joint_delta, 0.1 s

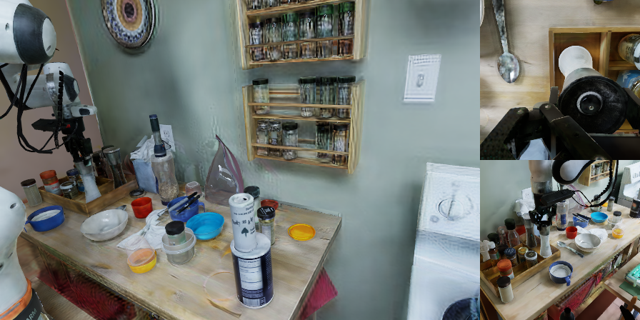R joints 13 21 36 -105 -14 122 53, 430 450 187, -2 0 -100, -2 100 0, 62. Camera -70 -600 526, 77 53 -36, 54 -84 -9

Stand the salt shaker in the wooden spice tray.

R510508492494482523523460
